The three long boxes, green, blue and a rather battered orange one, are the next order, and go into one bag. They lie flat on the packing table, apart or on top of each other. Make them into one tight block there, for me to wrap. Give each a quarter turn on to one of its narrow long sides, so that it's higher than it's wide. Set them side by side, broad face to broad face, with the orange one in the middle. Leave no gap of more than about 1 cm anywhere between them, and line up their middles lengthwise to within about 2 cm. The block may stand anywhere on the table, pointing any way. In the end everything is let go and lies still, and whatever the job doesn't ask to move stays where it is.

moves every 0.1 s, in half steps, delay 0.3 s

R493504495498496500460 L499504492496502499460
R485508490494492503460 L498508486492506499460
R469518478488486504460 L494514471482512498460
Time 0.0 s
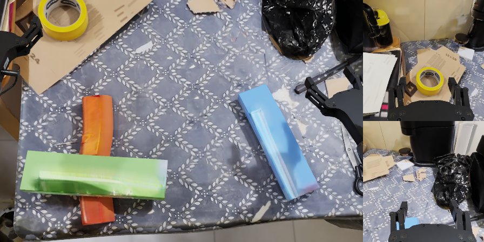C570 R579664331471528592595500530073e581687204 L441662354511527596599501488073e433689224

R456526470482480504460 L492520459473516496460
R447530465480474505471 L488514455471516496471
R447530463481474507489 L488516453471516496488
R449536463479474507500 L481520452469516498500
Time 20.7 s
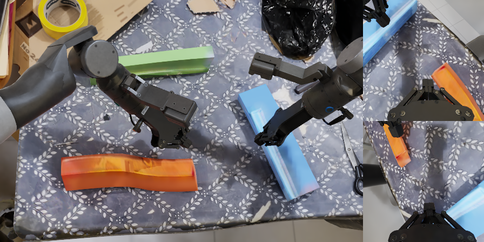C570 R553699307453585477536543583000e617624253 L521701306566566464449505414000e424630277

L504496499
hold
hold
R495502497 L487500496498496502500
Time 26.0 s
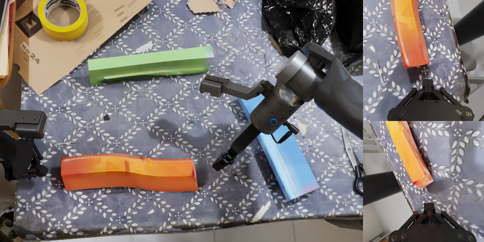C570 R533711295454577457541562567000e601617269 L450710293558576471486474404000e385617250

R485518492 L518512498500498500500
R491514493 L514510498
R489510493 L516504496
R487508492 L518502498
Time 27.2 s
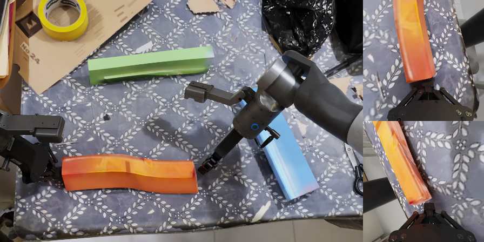C570 R526716295454577456542563566000e597620272 L456715293557577471487474404000e388618253

L508500497
L506500497
L506500497
R498490500504498499500 L508490499504504497500
R496482501508498501500 L510482499508506497500
R491462505516498502500 L513462506518510496500
R485448508525500503500 L518448512527516492500
R486448516529498504500 L519448520531518490500
R489454520529496504500 L519456524533518489500
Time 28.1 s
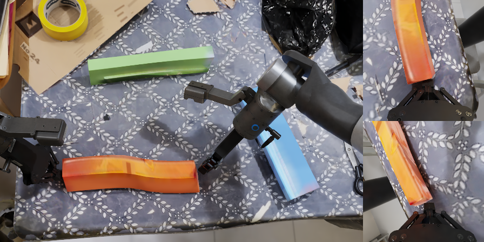C570 R526714295455579459542559569000e599618271 L457714292557577472484477404000e387618252

R490464530531494506500 L520466530535518491500
R493472535533494506500 L523472533535518491500
R495480539533494506500 L523478537533518491500
R493484539533494506500 L524484541533518493500
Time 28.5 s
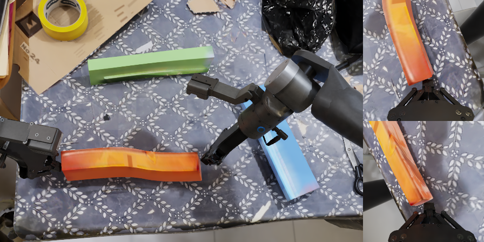C570 R527707300456586476542543580000e606613265 L458707296557580482472498404000e384615248

R493488541533494506500 L524488543534518495500
R496490543531494506500 L526488541534518495500
R496490543531494506500 L526488541534518495500
R498492543533494506500 L525490539534520495500
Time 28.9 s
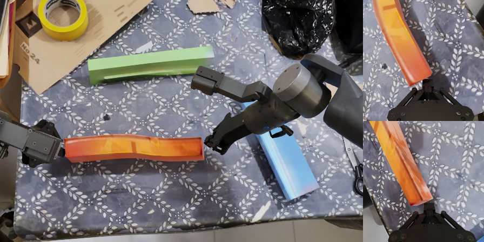C570 R528705309455589497539523589000e610612261 L460705304557582495461522410000e384614247

R497494541531494506500e518520481 L525492537532520498500
R497498537531494506500e516524484 L523490539532518500500e503514506
R496502533529494506500 L524490541532518500500e503514506
R498504533529494504500 L524490541532516500500
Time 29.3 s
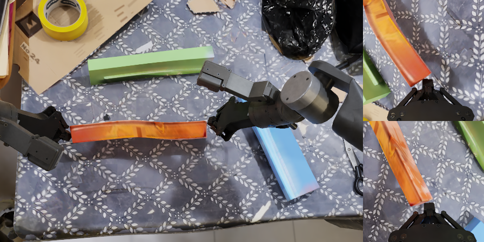C570 R530704320453587517536501593000e613613258 L462704312557582507450542424000e384614248

R500506532529494504500 L524490541533516502500
R502510530527494504500 L525490539533518502500
R502510532527494506500 L525490537531520504500
R503510534529494506500 L523488539531518504500
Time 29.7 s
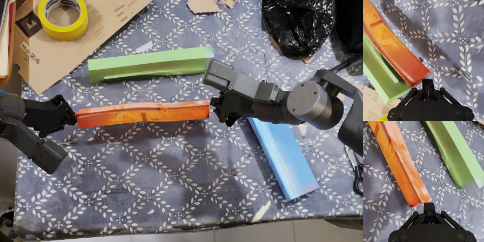C570 R531702331451579536533478592000e615616255 L464704321556580520440556442000e385616249

R505512534529494504500e505532493 L524488541533518504500
R505512534529494504500e501534496 L523490539531516506500
R502510532527496506500 L523490535529514506500
R503512526523498505500 L520490532525514507500
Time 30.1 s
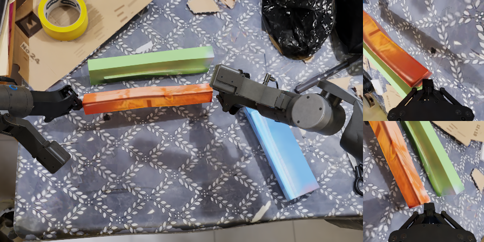C570 R533702340447567551530458586000e616619254 L466703330556577531431563465000e387617252

R515518524516500502500 L507500523517510508500
R512526513512500500500 L502508516515506506500e503514504
R511530505510502501500 L497516510511504505500e500516500
R510534499506500499500 L501518504508504503500
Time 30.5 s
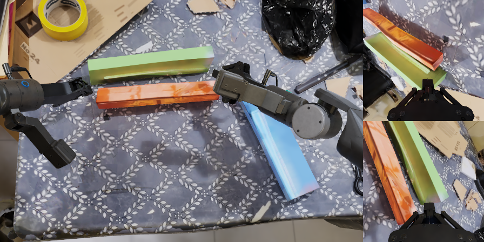C570 R532700348442553562530443577000e616624254 L471701337556573540425565485000e388617254

R510532501506500499500 L497516506509504505500
R508530501506502499500 L499516504508504503500
R508532499506502499500 L499516506508504503500
R508528499504500499500 L497514505507504505500
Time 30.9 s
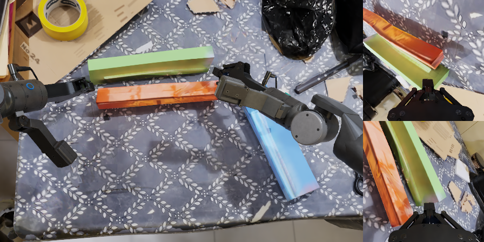C570 R533702350441548565530438573000e615626255 L471703339555571543423564493000e389619255

R510524497 L496508503
R509516495 L496504503
R507514495 L496504503
R507514495 L496504501
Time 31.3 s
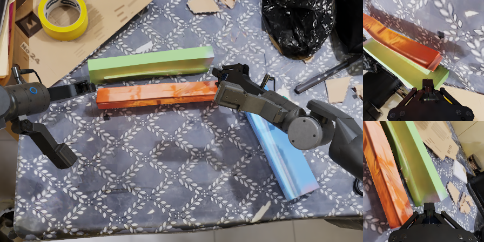C570 R533705351441544568530434569000e614629256 L471706339555570546421562499000e390620255

R505512495
R503510495
R503508495
R501506496
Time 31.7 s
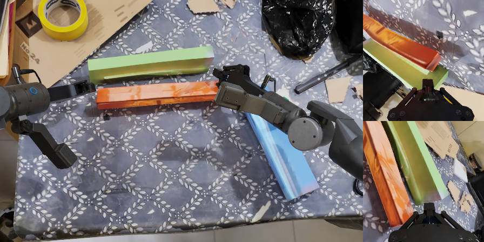C570 R534706351441544568531434569000e614629256 L471706340554570546421562499000e390620255

R499506496
R500504498
R500504498
R500504498
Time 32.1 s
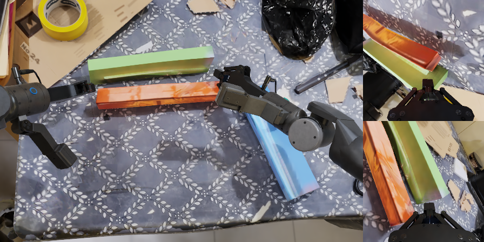C570 R534707351441544568531434569000e614629255 L471706340554570546421561499000e390620255

R500504498
R499494496498500500500 L500494500498500498500
R499484494496502503500 L500488498
R495470480489508506500 L504480487498496498500
R490454471483512508500 L513474474496494499500
R480454456479514511500 L523484459494494497500
R477464449478516513500 L526496452493494495500
R482472468489508510500 L518502467495498497500
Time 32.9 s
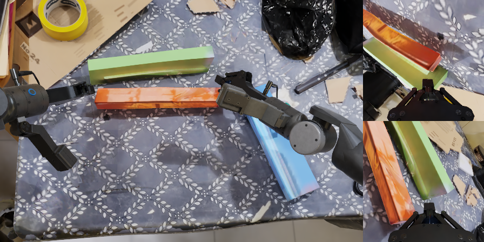C570 R535707346444549566535441573000e616628253 L471705337554571545422562496000e389620254

R486476472489510508500 L518508465494496499500
R486482459481518511500 L520510457492494497500
R480500460478518513500e506514485 L535526457491496495500
R484524474477518511500e498524498 L536542471492494497500
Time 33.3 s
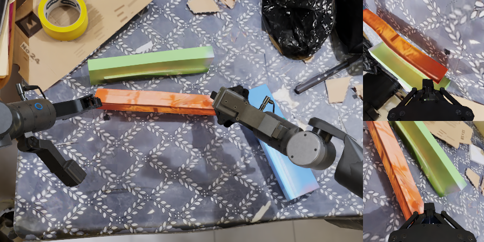C570 R532705335446556563545456578000e620626248 L475704330554571545423564491000e387620252

R492548501479516509500 L537552493492496497500
R492562515481512507500 L534554516492496499500
R500500500500500500500 L500500500500500500500
R500500500500500500500 L500500500500500500500
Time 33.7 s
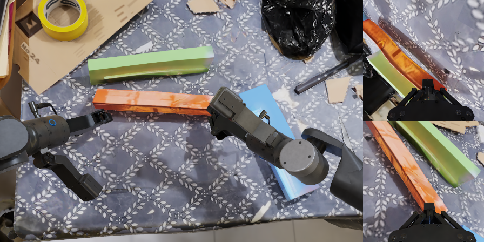C570 R529707330449561560558472577000e621628246 L482710323554572543426565484000e388622253

R501504506 L501508508
R501494506 L505508505
R501486506
R499486510
